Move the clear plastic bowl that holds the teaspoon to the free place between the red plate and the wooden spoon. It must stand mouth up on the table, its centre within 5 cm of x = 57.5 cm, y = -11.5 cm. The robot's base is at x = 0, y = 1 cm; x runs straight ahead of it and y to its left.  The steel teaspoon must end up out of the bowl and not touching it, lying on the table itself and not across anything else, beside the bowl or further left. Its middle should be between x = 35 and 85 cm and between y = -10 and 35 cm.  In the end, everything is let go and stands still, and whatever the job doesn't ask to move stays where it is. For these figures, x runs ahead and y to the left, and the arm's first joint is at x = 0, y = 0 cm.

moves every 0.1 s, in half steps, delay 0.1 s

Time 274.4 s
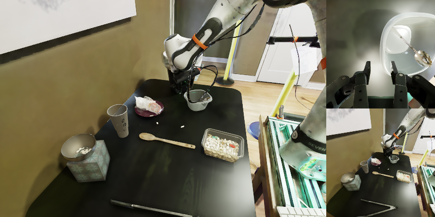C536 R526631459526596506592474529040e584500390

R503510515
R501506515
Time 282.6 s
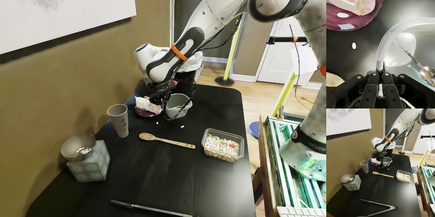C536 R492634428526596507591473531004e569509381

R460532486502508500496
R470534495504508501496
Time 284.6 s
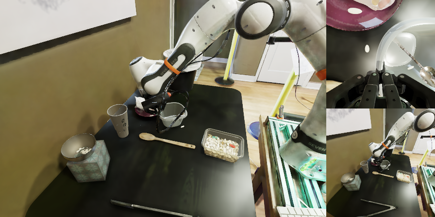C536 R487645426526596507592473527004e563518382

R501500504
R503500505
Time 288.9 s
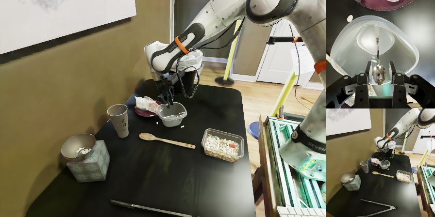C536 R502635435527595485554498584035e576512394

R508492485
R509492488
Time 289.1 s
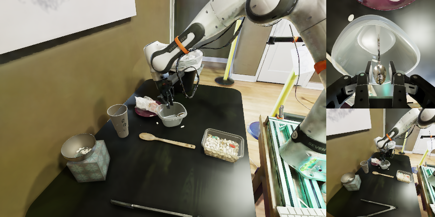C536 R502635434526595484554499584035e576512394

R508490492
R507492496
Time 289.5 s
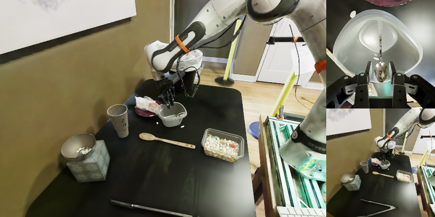C536 R503634433526595484553500585035e577510393

hold
hold
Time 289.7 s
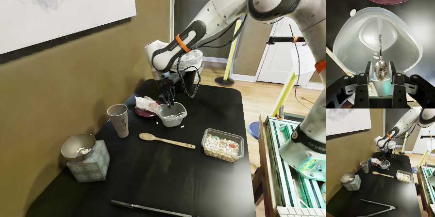C536 R504633433527595484553500585035e577510393

R497504503
R497502503
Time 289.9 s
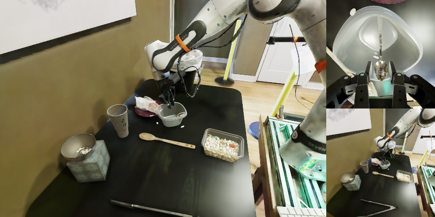C536 R504633433526595484553500585035e577510393

R495502503
R495502503
R495502503
R495502503
R495502503
R498516501500498502500
R500530498
R508554494
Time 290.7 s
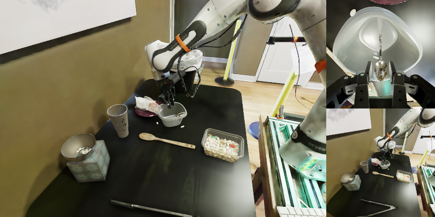C536 R503634433526595484553500585035e577510393

R513576489500496500500
R519588488
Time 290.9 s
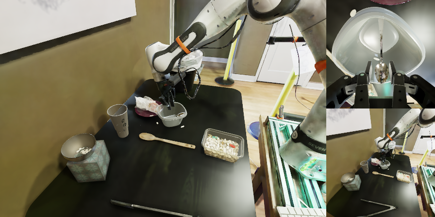C536 R504638432526595483553501585035e577511394

R521590491
R520574495
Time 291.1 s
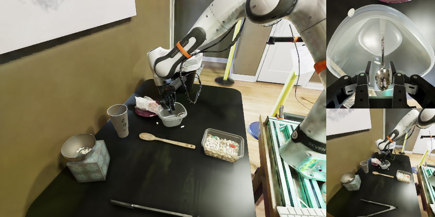C536 R505644430525595482553502585035e576513395

R515558499
R510540502504494499500
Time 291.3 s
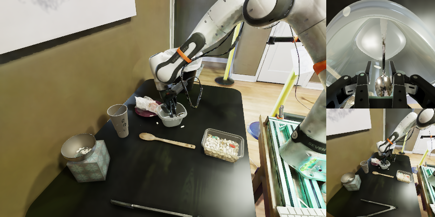C536 R507649429525595482553502584035e576515396

R507528506505494497500
R506520508505494497500
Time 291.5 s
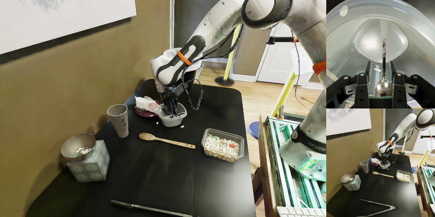C536 R507651429525595481553503585035e575516396

R506516510505494497500
R504512509505494497465
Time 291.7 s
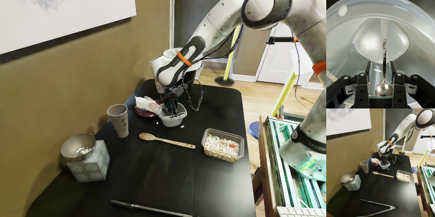C536 R507651429525595481553503585034e575516396

R504512509505494497465
R504512509505494497467
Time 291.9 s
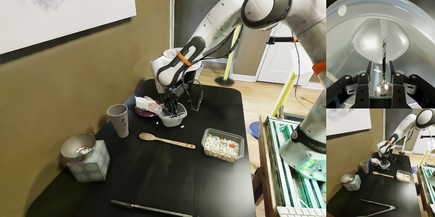C536 R507651429525595481553503585022e575516396

R504512509505494497478
R502510507505496497488
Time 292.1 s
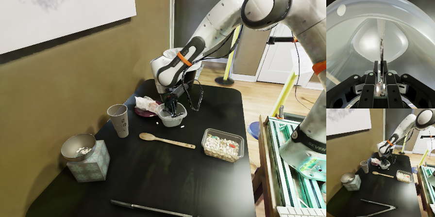C536 R508652429526595482552502585006e575516396

R501510506504498499494
R501508504502498499494
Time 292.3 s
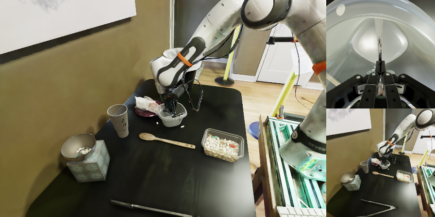C536 R508652429526595483551501586006e575516396

R501508504502500499494
R501508504
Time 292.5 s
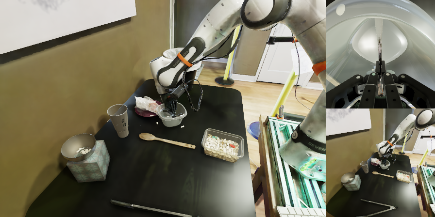C536 R508652429526595484551501586006e575516396

R501508504
R501508504
R501508504
R501504502
R501498502
R506484499
R509470498
R516442494
R523414489
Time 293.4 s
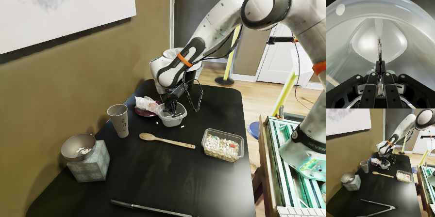C536 R508651430526595484551500586006e575515395

R531384481
R540362473
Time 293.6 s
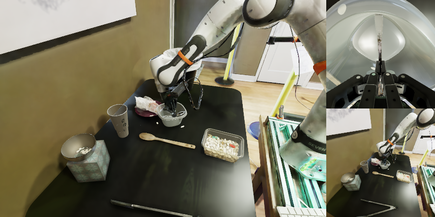C536 R508646430526596486550499586006e576512394

R545360466
R547364460494504499494
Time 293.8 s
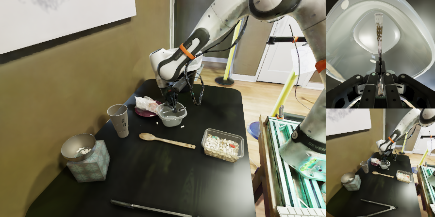C536 R509638431526596488550497587006e579506391

R539402460492504500494
R531436464490504500494
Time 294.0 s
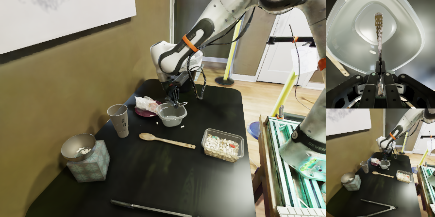C536 R511629430526596489550497587006e583500388

R525464467490504500494
R520478470490504500494
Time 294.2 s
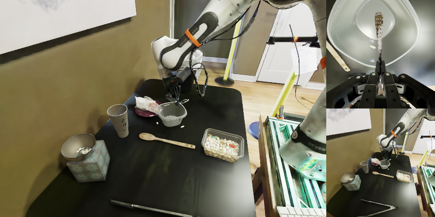C536 R512628429526596489550496587006e583499388

R515480473490504500494
R510478476490504500494
